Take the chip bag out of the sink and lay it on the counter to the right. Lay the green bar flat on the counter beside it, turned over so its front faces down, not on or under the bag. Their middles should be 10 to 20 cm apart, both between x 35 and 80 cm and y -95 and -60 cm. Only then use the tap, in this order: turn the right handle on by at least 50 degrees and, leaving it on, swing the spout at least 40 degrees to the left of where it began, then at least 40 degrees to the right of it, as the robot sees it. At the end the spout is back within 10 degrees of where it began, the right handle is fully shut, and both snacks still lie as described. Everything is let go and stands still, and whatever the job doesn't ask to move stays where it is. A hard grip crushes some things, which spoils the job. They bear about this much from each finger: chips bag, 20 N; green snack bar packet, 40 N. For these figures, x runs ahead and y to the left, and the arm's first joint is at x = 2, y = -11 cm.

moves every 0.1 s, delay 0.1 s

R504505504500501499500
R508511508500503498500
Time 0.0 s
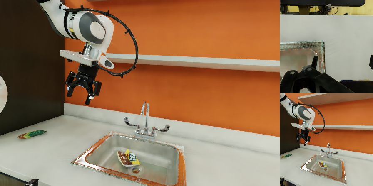C508 R438535388473595488407477529087e422429289

R518525518500506496500
R527537526500509493500
R538551534499513491500
R546561540499515489500
R551566545498516488500
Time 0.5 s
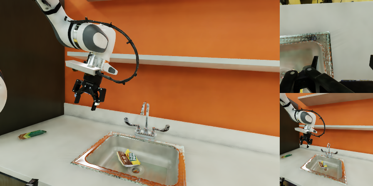C508 R446547396479597493409483538087e424430301

R553568549498516488500
R554568551498517488500
R554568553498517488500
R555568553498517488500
R555568553498517487500
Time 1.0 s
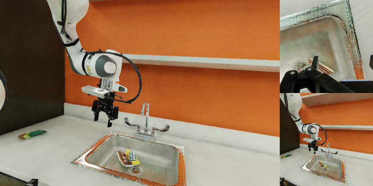C508 R461569410490599495416494554087e431434324

R553569550498517487500
R551569547499517487500
R545569541499517487500
R541568535499517487500
R534562528499515487500
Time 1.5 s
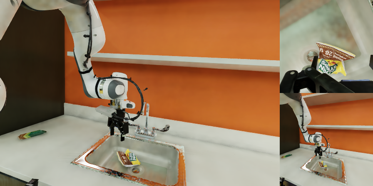C508 R479596425504600495431507572087e437451350

R530555522500513488500
R523542517500510490500
R519530514500508492500
R514516510500505494500
R511506508500503496500
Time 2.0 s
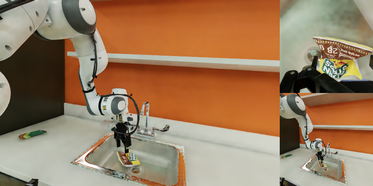C508 R485612429512599493441513580087e437463362

R508500506500502497500
R506497505
R505497503
R505498502
R503499501
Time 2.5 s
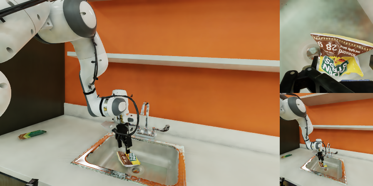C508 R487613431514599493443513581087e437465364

R502500501
hold
hold
hold
hold
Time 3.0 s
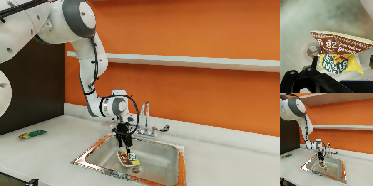C508 R487613431515599493444514581087e436466364

hold
hold
hold
R501501500
R502502502
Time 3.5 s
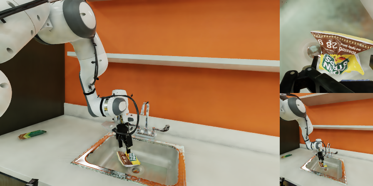C508 R487613431515599493444515581087e436466365

R504505504
R505507506
R506511507
R507513507
R506517505
R505521502
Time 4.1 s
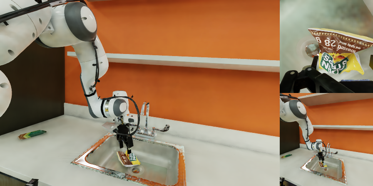C508 R489615433516598492444516581087e437469366

R503522500
R502523500
R502521501
R502519502503501501500
R502517502503501501500
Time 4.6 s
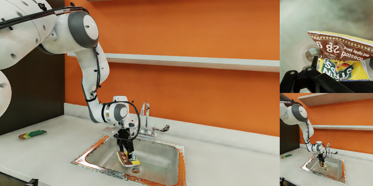C508 R490622431517598490443518580087e438474369

R502515502503501501500
R502514501504501502500
R502514501504501502500
R502514501504501502500
R501514501504501502500
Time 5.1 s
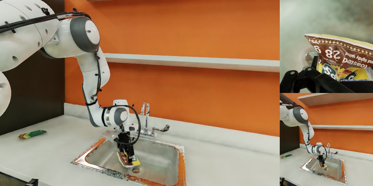C508 R491627429517598489444518581087e438477370

R499514502504501502500
R498513503504501502500
R498511504504501502500
R498509505504501502500
R498507505504501502500
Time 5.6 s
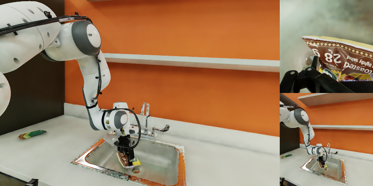C508 R491630428517598489444519580087e439479371

R498506505504501502500
R498505505504501502500
R498504505504501502500
R498504505504501502500
R497504505504501502500
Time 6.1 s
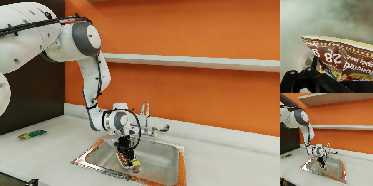C508 R491630429517598490444518580087e439479371

R498503504503501502500
R498502502
hold
hold
hold
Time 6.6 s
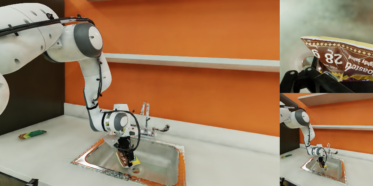C508 R491631430516598493445515582087e440480371

hold
hold
hold
R500500499500500501500
R500501499501500502500
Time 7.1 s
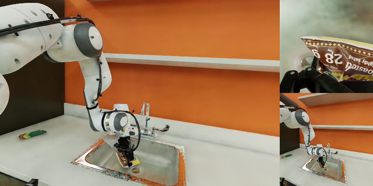C508 R491631430515599493444515582087e440480371

hold
hold
R500500499501500500495
R500499499500500500495
hold
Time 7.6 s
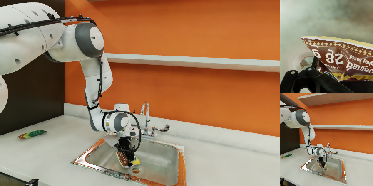C508 R491631430514599494444513582084e442479370

R499500497
R499497497
R499494497
R499482497
R499470497
R499457497
R499446496
R499448494
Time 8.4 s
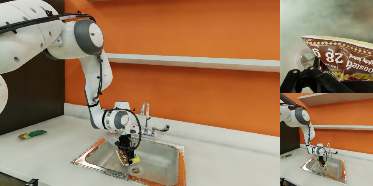C508 R491627432514599495444512582082e441477369

R498454492
R497468491
R497480491
R497487492
R498490493
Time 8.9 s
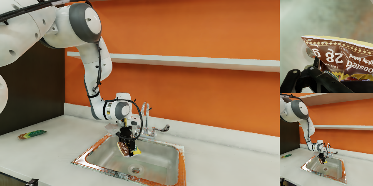C508 R491616432513599496444511582082e440469365

R499490494
R500490495
R500490496
R500492497
R500495498
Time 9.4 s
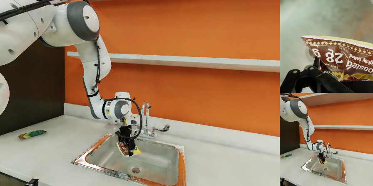C508 R491615430514599494444513582082e439468365

R500498499
hold
hold
R500502501
R500502501
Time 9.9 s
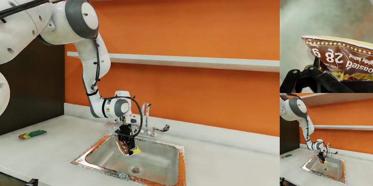C508 R491614430514599493443514581082e439466364

R500502501
R500502501
R500502501
R500502502
R500502502
R505497498501501500500
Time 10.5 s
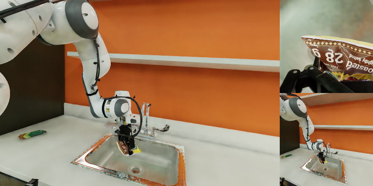C508 R491614430514599493444514582082e439466364

R510492494
R522481485501503500500
R532469477501505500500
R543454467501506501500
R549444459500507501500
R552440453500506502500
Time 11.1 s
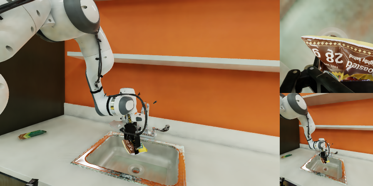C508 R501607424516598493450514585082e441462360

R552441451500506502500
R553452448501505503500
R555463447501505503500
R559477446501505503500
R562488446500505502500
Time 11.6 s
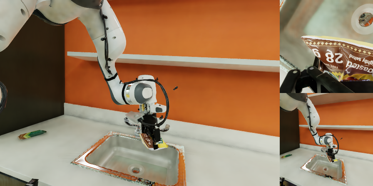C508 R524589406515598491460514591082e447452349

R564495447501505502500
R565498450501506502500
R568499453502506502500
R572500455502506502500
R574502456501505502500
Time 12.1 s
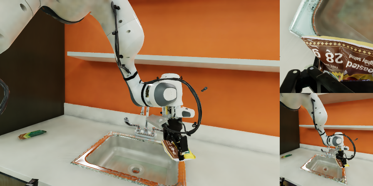C508 R550586381514598489471514595082e458453342

R576504456501505502500
R577505457501505502500
R578506457502506502500
R577508458502506502500
R577510459502505501500
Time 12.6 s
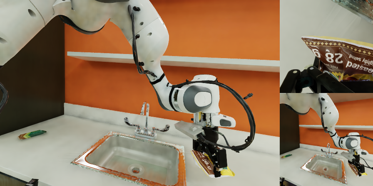C508 R572586363512599488481514597082e469459338

R572517463502505501500
R568524468502505501500
R559532476502504501500
R551537482502503501500
R540537492503501501500
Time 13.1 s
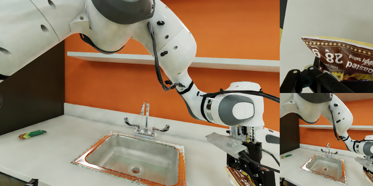C508 R594590345511598485492515598082e482471335

R531534498503500501500
R521528504503499501500
R515522507504498501500
R510515509504498501500
R508511509504498502500
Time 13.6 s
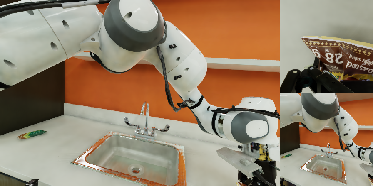C508 R602601341510598484494516598082e489483334

R507507508504498501500
R506506508504499501500
R506505507504499501500
R505505507504499501500
R505505506504499501500
R505505506504499501500
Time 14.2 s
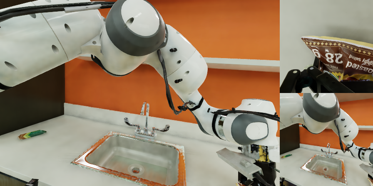C508 R602601342510598485494516599082e490485333

R505504505503498501500
R504503503502498501500
R502502502
hold
hold
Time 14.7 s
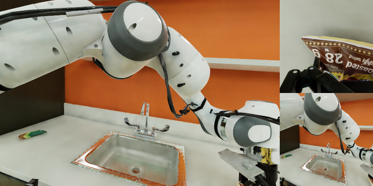C508 R604603343509599488493513599082e491487333

hold
hold
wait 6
R499499499500500500505
R499499499500500500505
hold
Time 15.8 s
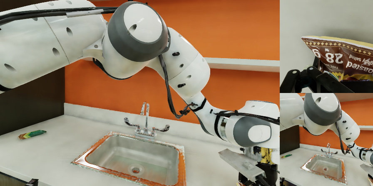C508 R604603344509599488492513599087e491487333

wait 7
R499497499
R499495500
R498490501
R498484501
R496473503
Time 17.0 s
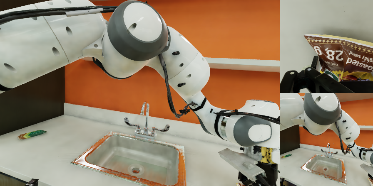C508 R604601344510599488493513599087e490485333

R494463504
R487453507499498501500
R481447509499495501500
R463449515499487501500
R447453519500480501500
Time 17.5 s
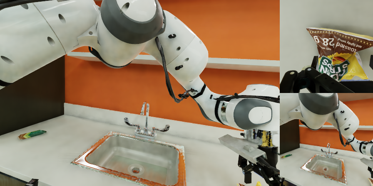C508 R602586348510599491488511599087e485475332

R424464525500469500500
R408472530502461499500
R394481535503455499500
R387485536504453499500
R385488535504451498500
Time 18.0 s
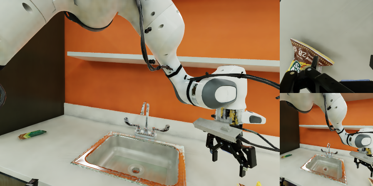C508 R573578361511599498446507584087e469454330

R387489534504451497500
R390490533505451497500
R393490533505451497500
R397490533505451497500
R400490535506452496500
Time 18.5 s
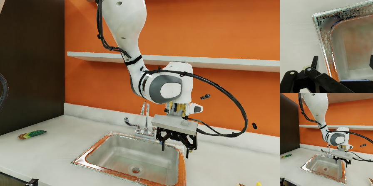C508 R536577375507599509409503541087e453440323

R402490536507452496500
R404491537507452496500
R405491538506453497500
R407491539506453497500
R408491541506454497500
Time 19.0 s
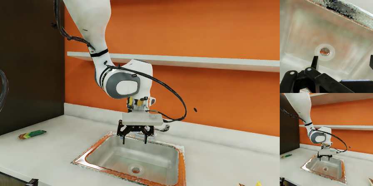C508 R492577391497598518404501473087e438433318

R408491542506455498500
R408492543504457499500
R408493543503458501500
R407493544501459502500
R407493546501459503500
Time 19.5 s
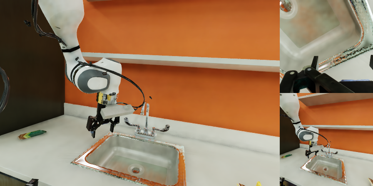C508 R458576403487598516430503429087e430432318

R407493551501459504500
R407495554500459504500
R407498556500459504500
R407501557499459504500
R406502559499459504500
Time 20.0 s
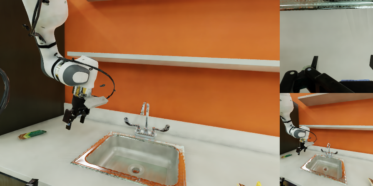C508 R420574415477597506476500403087e425433324

R405503560498459504500
R408506560498459505500
R410509560498459505500
R419516557498460505500
R426522555498460505500
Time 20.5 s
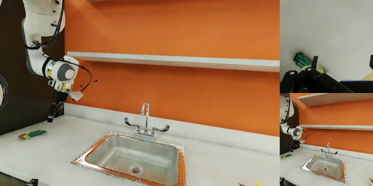C508 R381573430475596488535498407087e424444343

R435529551498460505500
R441533549498460505500
R449533546498463505500
R454532544498467505500
R466526539499475504500
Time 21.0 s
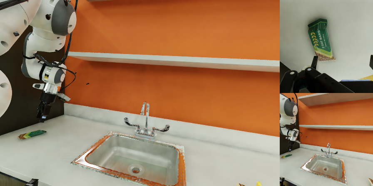C508 R360581438480595475574498433087e420459361

R475521534500482503500
R487515528500490501500
R495509523500496500500
R500505520
R502504518
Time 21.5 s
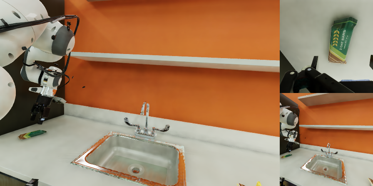C508 R352586444482593469586500450087e415471369

R503504516
R502505514
R501504513
R500503510
R499501507
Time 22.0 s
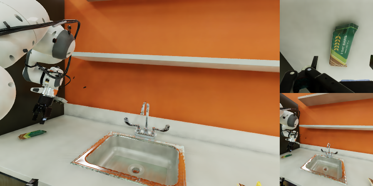C508 R353587447483594469587500450087e415474370

R499499503
R500498501
R500498499
R501498498
R501499498
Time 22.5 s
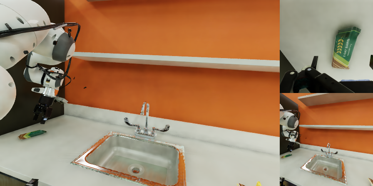C508 R352587448482594470586500450087e414475371

R501499498
R501499498
R501499498
R501499498
R501499498
R502502497501500500479
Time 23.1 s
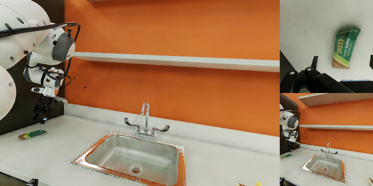C508 R352587448483594470586500449087e414475371

R503506497501500500479
R504513495501501500482
R505519495501502500492
R505524495
R504527496
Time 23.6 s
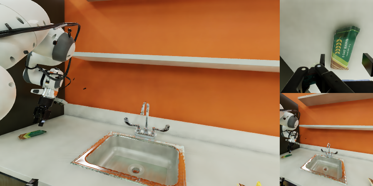C508 R353590446483594469586498449066e414476371

R502527497
R499526498
R498523499
R497520500
R498516501
